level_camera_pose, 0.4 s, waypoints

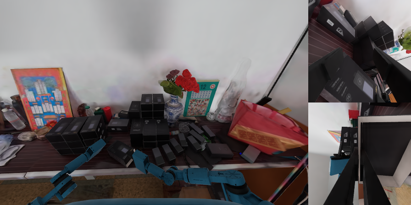R -174 670 413, -84 10 53, 9 99 -5, 2. L -329 622 492, 40 24 88, 61 -79 -5, 54. Base. Camera 776, 0 53 85, 100 0 0
R456667353416510553509599495002 L418656373540524588561421495054 B500500500

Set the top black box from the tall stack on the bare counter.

R456670353416510553509599495002 L414661371539529587563422498055
